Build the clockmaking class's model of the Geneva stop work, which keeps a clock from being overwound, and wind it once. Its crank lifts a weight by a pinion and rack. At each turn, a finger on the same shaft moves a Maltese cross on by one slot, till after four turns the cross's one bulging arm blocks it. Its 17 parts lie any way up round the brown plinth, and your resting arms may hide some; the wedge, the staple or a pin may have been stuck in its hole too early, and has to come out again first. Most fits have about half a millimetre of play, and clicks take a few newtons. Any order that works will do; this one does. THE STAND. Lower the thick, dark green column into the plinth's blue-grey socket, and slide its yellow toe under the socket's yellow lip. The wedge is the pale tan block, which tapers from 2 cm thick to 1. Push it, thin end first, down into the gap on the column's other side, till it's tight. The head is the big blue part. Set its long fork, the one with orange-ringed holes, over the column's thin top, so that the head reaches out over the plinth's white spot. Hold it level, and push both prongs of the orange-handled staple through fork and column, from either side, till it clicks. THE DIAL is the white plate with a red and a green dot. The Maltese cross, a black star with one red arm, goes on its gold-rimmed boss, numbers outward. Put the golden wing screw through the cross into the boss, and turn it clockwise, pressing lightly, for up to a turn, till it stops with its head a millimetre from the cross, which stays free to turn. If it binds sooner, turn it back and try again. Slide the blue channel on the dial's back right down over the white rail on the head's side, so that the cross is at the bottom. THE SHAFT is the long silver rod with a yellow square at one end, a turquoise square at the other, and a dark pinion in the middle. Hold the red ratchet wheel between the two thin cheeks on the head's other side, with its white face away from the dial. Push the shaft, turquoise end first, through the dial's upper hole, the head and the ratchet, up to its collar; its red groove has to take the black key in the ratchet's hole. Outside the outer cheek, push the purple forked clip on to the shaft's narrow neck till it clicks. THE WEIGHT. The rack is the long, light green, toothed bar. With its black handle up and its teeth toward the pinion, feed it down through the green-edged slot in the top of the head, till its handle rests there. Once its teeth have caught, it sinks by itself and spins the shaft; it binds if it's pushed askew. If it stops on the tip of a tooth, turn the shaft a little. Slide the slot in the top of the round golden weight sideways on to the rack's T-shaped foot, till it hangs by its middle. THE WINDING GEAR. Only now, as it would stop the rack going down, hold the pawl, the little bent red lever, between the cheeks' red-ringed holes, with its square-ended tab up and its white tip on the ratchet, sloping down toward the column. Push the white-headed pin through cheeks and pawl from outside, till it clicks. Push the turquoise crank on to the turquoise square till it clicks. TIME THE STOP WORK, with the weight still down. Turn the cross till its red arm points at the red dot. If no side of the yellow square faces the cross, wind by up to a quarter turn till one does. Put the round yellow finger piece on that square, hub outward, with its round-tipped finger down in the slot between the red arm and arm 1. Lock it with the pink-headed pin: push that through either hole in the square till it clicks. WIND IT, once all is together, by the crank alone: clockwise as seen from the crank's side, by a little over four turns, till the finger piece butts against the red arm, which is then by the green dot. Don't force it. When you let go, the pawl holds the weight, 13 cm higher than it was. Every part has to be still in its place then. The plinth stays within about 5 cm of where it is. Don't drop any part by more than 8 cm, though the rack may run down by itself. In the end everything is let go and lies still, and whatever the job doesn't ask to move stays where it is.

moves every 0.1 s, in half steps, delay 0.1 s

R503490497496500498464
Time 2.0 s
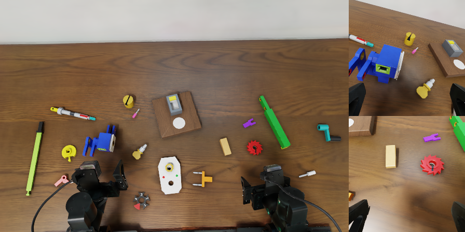C568 R566713286482564575598505520090 L451704291504537593597477505090

R507478496493502495464
R513446500483500488483
R520406509479502484500
R524388532474500480500
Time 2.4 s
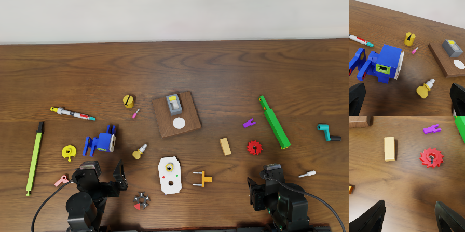C568 R567712284484572568598504519054 L451704291504537593597477505090

R523390551472498479500
R524404573471494480500
R527416589471494480500
R532438608469492481500
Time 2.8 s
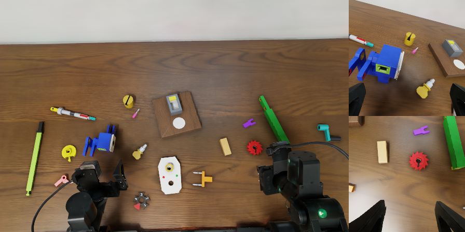C568 R570697292492586550598498518054 L451704291504537593597477505090

R533454620470492483500
R541482629470490483500
R546504635469490484500
R552528633469490487500
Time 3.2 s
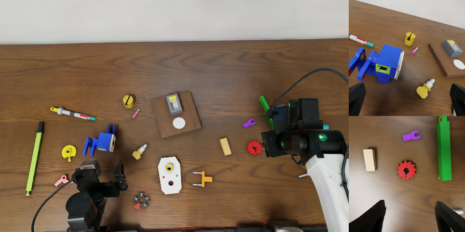C568 R575695311498596526598496521054 L451704291504537593597477505090

R554550629470490488500
R555574615472490492500
R556586604474488493500
R553594583476490496500
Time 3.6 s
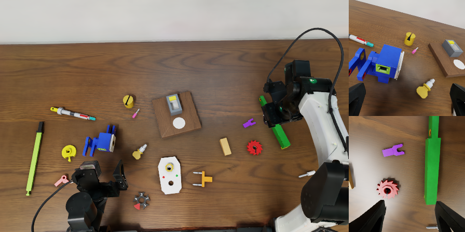C568 R583709333501600503597498526054 L451704291504537593597477505090

R549598569479490496500
R537576545487492497500
R527552530495492497500
R519520523500494497500
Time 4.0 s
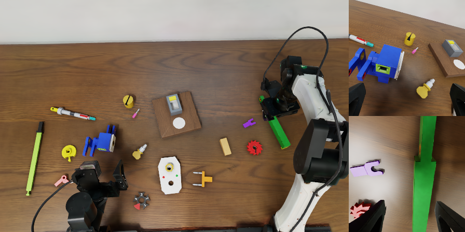C568 R588725338501599489596502529054 L451704291504537593597477505090

R516502526505496496500
R513496523506498498500
R512498518
R512498518
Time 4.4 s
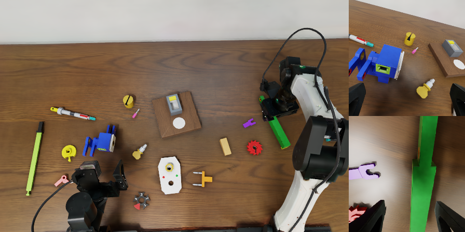C568 R588725339501599490595502530054 L451704291504537593597477505090

R512498518
R511498514
R506500508
R504500505
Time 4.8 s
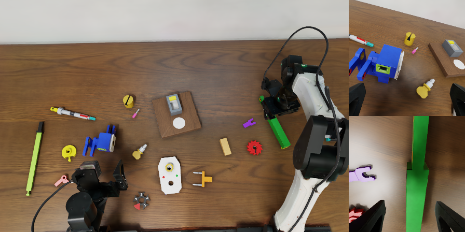C568 R590725341502600491595501530054 L451704291504537593597477505090

hold
hold
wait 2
R500506503
R501510504
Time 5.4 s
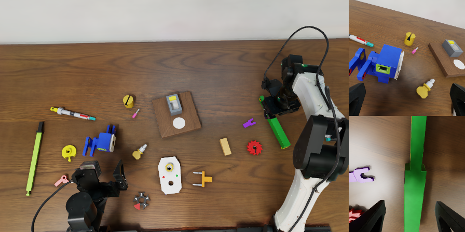C568 R590725342502600492595500530054 L451704291504537593597477505090

R501514504503500500500
R503516503
R503516497
R501522489
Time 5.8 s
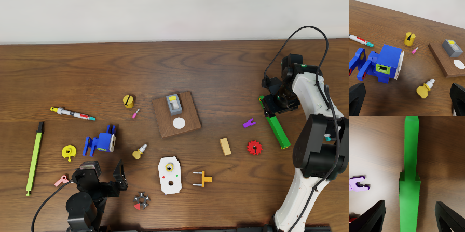C568 R591726344503600496595499530054 L451704291504537593597477505090

R500526487
R497528484
R498528481
R498530478494500502500
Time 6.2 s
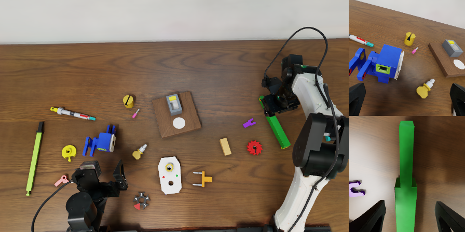C568 R591728346503600497595498530054 L451704291504537593597477505090

R497532477493500501500
R495534475491500502500
R495532475491500502500
R494532477491500502500
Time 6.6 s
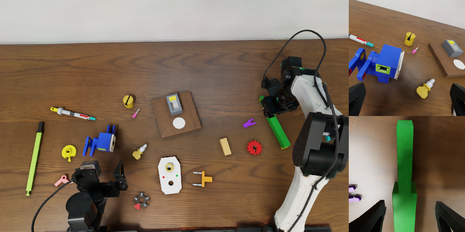C568 R591731346503600497595498530054 L451704291504537593597477505090

R494532477491500502500
R497532477493500501500
R495528475493500501500
R495520475491500502500
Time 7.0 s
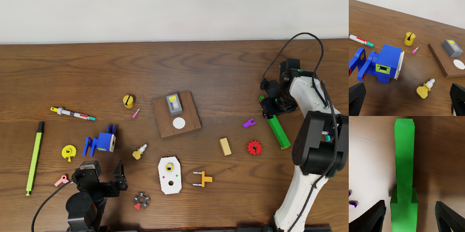C568 R591734346503600497595498530054 L451704291504537593597477505090

R494516477491500502500
R495514478491500502500
R495514478493500501500
R495512478493500501500
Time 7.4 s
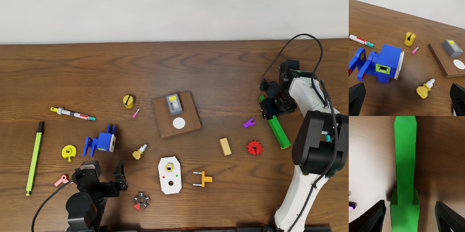C568 R591734345503600497595498530054 L451704291504537593597477505090

R495512481494500502500
R497506490
R498502494
R498500494
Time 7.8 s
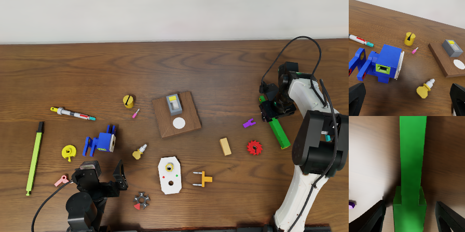C568 R591736343503600495595499530054 L451704291504537593597477505090

R498502494
R499502496
R499500496
R499502496
R499502496
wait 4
R500500500499500498460
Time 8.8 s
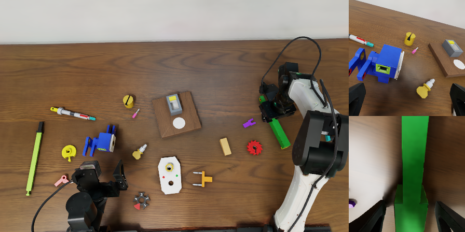C568 R591736343503600494595499530054 L451704291504537593597477505090

R500500500499500498460
R503500503500500500467
R501500504500500500477
R501500504500500500477
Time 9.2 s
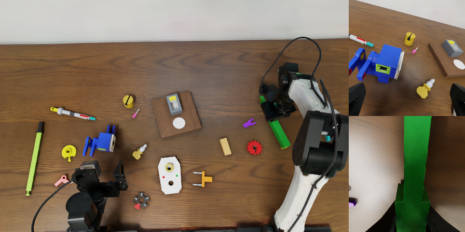C568 R591736343502600494595500530024 L451704291504537593597477505090

R501500504502500499477
R499500506
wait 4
R500498503 L506494501496502493480
L511488504493502485480
R501494502 L527470514485506466490
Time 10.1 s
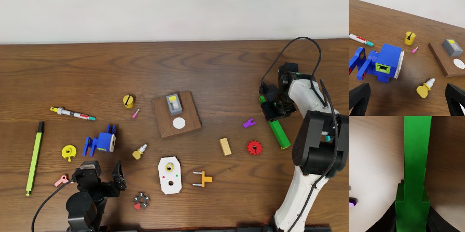C568 R591736343502600494595500530024 L452706291505541591597475506071

R503490503 L540442524481506448500
R501482504 L553426539478506435500
R501472504 L557428551473506426500
R502460506 L559438563469504422500
